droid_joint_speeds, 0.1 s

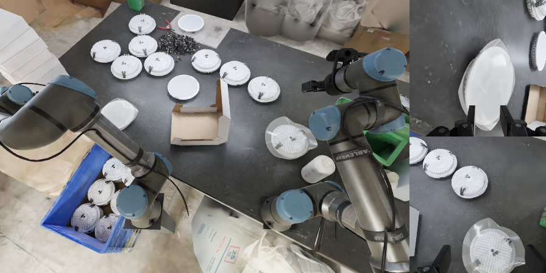R joints -73 -54 -111 -77 82 16, 378 -368 421, 49 -1 -87, -1 -100 1, 88. L joints -26 -123 -83 -102 60 56, 467 658 110, 25 -70 -67, 23 -63 74, 33. Camera -149 45 1041, 46 -1 -89, 2 -100 2

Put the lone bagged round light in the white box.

[0.00, 0.00, 0.00, 0.00, 0.00, 0.00, 0.00, 0.00, -0.01, -0.03, 0.04, 0.00, 0.00, 0.62]
